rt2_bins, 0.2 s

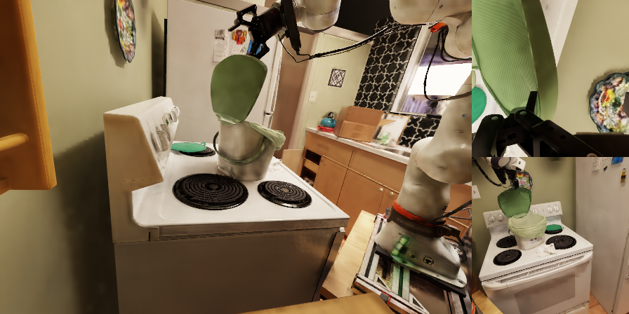R 586 307 455, 41 65 -63, 12 65 75, 88. Camera 100 811 305, 61 -73 -30, -73 -67 13

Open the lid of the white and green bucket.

0 128 129 135 128 129 128 0
